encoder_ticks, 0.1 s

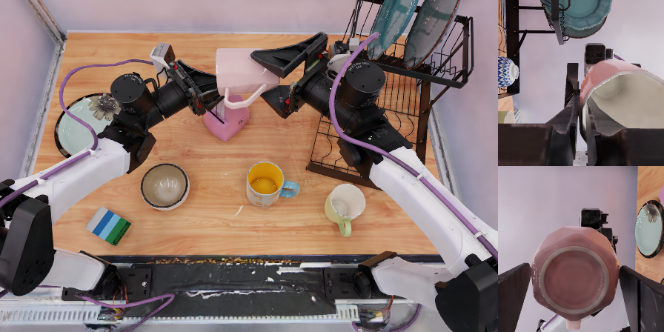R joints 24 77 59 15 -21 86, 354 -46 333, 71 71 -7, -1 -9 -100, 85. L joints -23 90 52 43 32 -95, 364 16 290, 56 -82 5, 2 8 100, 7. Camera -28 -12 819, 37 -2 -93, -1 -100 2
2326,2921,2715,2214,1806,3027,85,1781,3076,2638,2533,2416,965,7

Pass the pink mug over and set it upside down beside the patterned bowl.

2324,2921,2712,2216,1799,3026,45,1778,3073,2636,2530,2414,965,0
